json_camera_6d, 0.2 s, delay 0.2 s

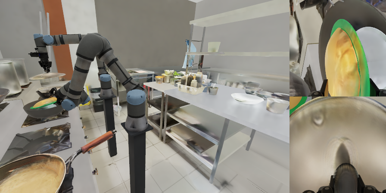R -965 -256 1218, -1 94 33, -96 -10 25, 35. L -744 29 995, -84 42 35, 50 85 17, 61. Camera 461, 1 -94 -33
{"right": {"position": [-0.965, -0.256, 1.218], "rotation": [-0.266, 0.315, -0.911, -0.964, -0.097, 0.248], "gripper": 0.035}, "left": {"position": [-0.744, 0.029, 0.995], "rotation": [0.229, -0.316, 0.921, 0.496, 0.852, 0.169], "gripper": 0.061}}

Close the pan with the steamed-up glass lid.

{"right": {"position": [-0.965, -0.256, 1.218], "rotation": [-0.266, 0.316, -0.911, -0.964, -0.097, 0.248], "gripper": 0.000}, "left": {"position": [-0.767, 0.032, 1.004], "rotation": [0.236, -0.315, 0.919, 0.667, 0.740, 0.082], "gripper": 0.087}}
